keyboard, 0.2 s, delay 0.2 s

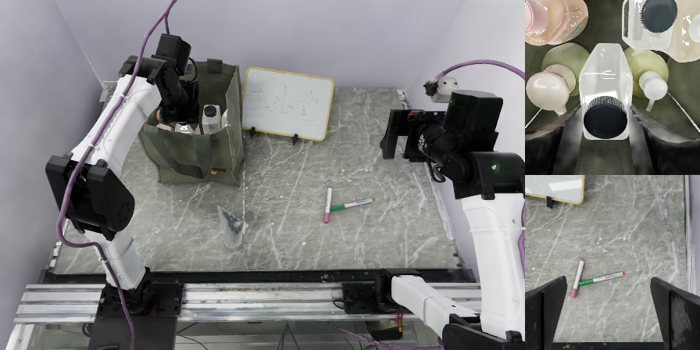R 330 533 410, -3 57 82, 100 0 3, 88. L -179 631 529, 2 89 46, 100 -1 -3, 45. Camera 852, 3 86 51, 100 -4 0

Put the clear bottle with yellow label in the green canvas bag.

R> x1 L> f10 w1 k1 x45
